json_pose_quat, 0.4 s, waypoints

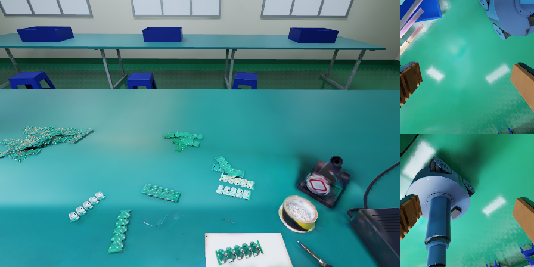R 297 -490 173, -31 7 -95, -70 -69 18, 68. L 302 491 170, -29 -4 -96, -60 -77 21, 68. Base. Head 0 35. Camera 295 2 515, 82 0 -57, 0 -100 0
{"right": {"position": [0.297, -0.490, 0.173], "rotation": [0.029, 0.906, -0.393, -0.157], "gripper": 0.068}, "left": {"position": [0.302, 0.491, 0.170], "rotation": [0.068, 0.932, -0.332, -0.130], "gripper": 0.068}, "base": [0.000, 0.000, 0.000], "head": [0.000, 0.608]}

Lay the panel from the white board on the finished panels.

{"right": {"position": [0.297, -0.491, 0.173], "rotation": [0.029, 0.905, -0.394, -0.156]}, "left": {"position": [0.302, 0.492, 0.170]}, "base": [0.020, -0.001, 0.000]}
